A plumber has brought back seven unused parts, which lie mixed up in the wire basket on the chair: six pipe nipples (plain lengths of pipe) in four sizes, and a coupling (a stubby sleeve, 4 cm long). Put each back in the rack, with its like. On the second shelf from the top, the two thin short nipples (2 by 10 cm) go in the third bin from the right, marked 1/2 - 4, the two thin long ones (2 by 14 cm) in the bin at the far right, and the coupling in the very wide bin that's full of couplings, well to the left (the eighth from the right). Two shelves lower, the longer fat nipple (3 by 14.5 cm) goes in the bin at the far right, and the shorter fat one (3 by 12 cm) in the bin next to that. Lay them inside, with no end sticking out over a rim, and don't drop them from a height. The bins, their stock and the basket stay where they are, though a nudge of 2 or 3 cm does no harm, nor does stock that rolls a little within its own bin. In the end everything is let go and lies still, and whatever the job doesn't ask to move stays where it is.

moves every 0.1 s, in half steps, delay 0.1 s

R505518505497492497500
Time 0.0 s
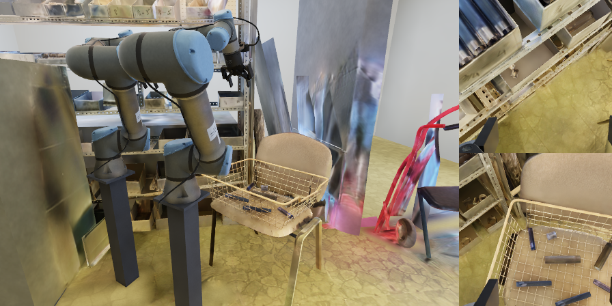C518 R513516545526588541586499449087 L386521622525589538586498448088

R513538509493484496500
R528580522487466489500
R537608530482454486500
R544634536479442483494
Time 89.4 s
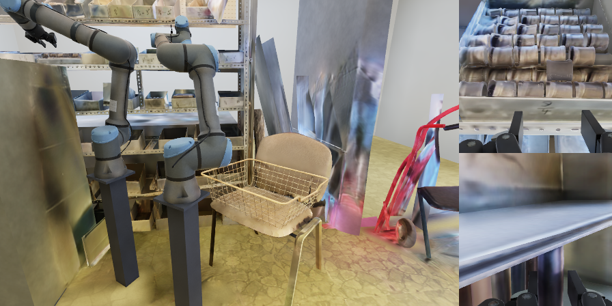C518 R428472691493555583496416555032 L249460621489546588599500513050

hold
hold
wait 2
R500484498511500501500
R500470498521500501500
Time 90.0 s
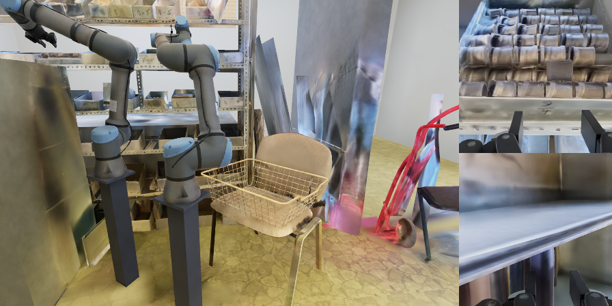C518 R428471691493554584496416554030 L249460621489546588599500513050

R500454498533500502500
R498446499538500503500
R500438492542500504500
R501434487542500504500
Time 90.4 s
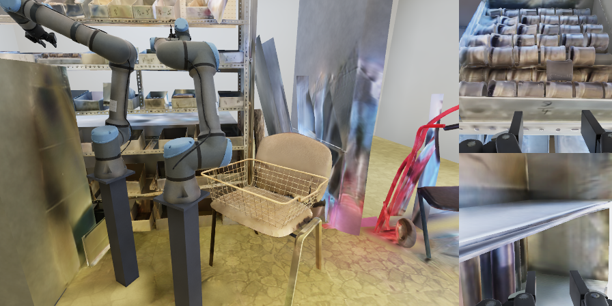C518 R428463691492535593497406535030 L249460621489546588599500513050

R503430470540500504500
R504430458538500503500
R508444426530500503500
R511458406521500501500
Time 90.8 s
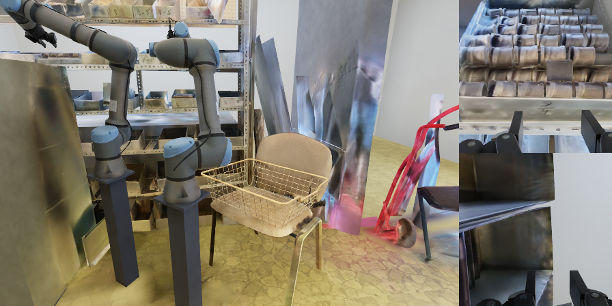C518 R429449683492508599499400508030 L249460621489546588599500513050

R511488382509500502500
R511504373500500500500
R510528368492500500500
R511534371487500499500
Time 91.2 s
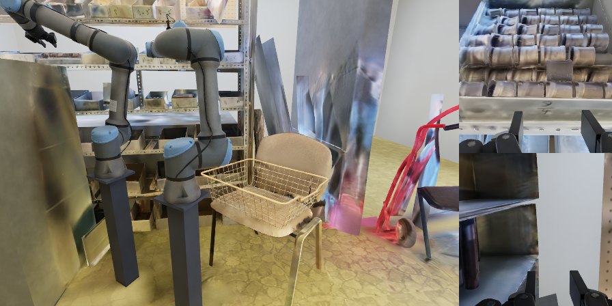C518 R432448660492506599500400506030 L249460621489546588599500513050

R507536397485500500500
R505528422487500499500
R501516465494500500500
R498508486
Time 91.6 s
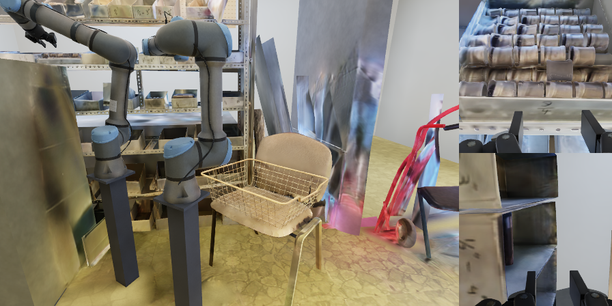C518 R433453646492513599499401513030 L249460621489546588599500513050

hold
R499504502
R499504502
R499504502
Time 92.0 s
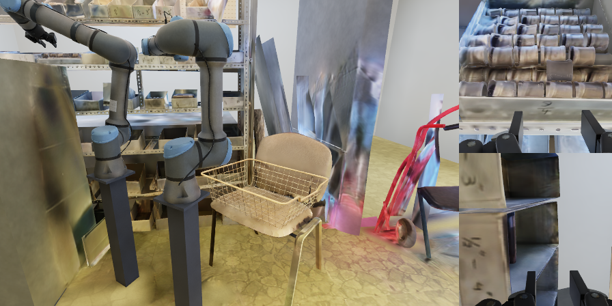C518 R433454645492514599499401514030 L249460621489546588599500513050

hold
hold
hold
hold
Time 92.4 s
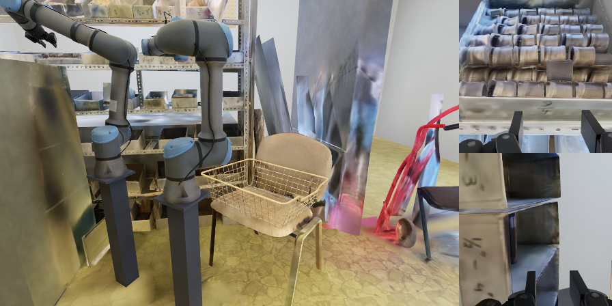C518 R433454645492514599499401514030 L249460621489546588599500513050

hold
hold
hold
hold
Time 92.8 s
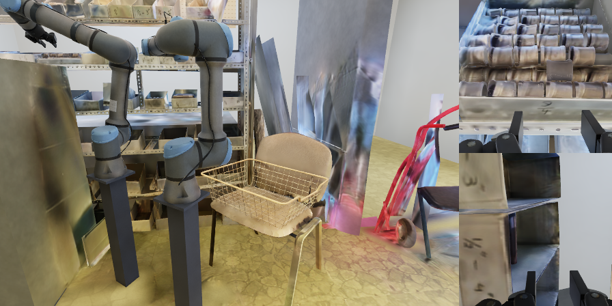C518 R433454645492514599499401514030 L249460621489546588599500513050

hold
hold
hold
hold
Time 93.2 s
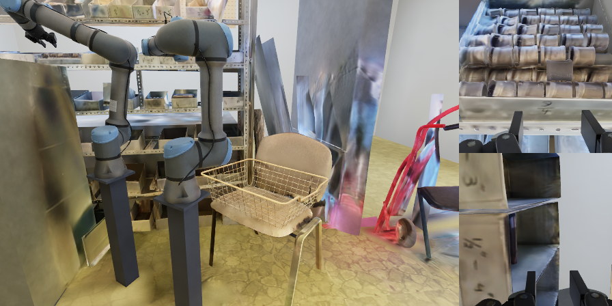C518 R433454645492514599499401514030 L249460621489546588599500513050

done
